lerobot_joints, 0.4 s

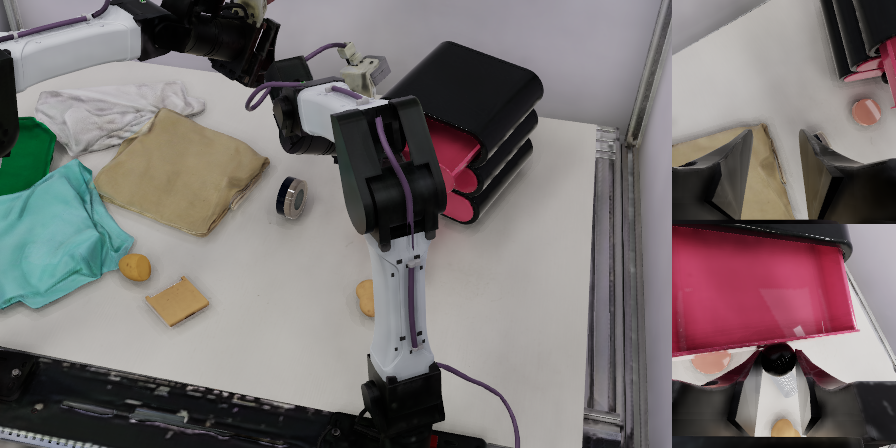R joints 33 102 76 -41 61 39, 380 -220 160, 64 -63 -45, -49 -78 38, 30. L joints -33 114 104 -23 -1 0, 474 -2 222, 70 -46 -55, -54 -84 0, 41. Camera -659 -363 1048, 70 15 -70, 21 -98 0
{"right_j1.pos": 33.0, "right_j2.pos": 102.1, "right_j3.pos": 76.0, "right_j4.pos": -41.2, "right_j5.pos": 61.5, "right_j6.pos": 39.2, "right_grip.pos": 36, "left_j1.pos": -33.1, "left_j2.pos": 114.4, "left_j3.pos": 104.1, "left_j4.pos": -22.9, "left_j5.pos": -0.6, "left_j6.pos": 0.3, "left_grip.pos": 48}

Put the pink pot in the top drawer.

{"right_j1.pos": 26.0, "right_j2.pos": 108.5, "right_j3.pos": 82.5, "right_j4.pos": -27.0, "right_j5.pos": 56.6, "right_j6.pos": 24.5, "right_grip.pos": 18, "left_j1.pos": -33.1, "left_j2.pos": 114.4, "left_j3.pos": 104.1, "left_j4.pos": -22.9, "left_j5.pos": -0.6, "left_j6.pos": 0.3, "left_grip.pos": 48}
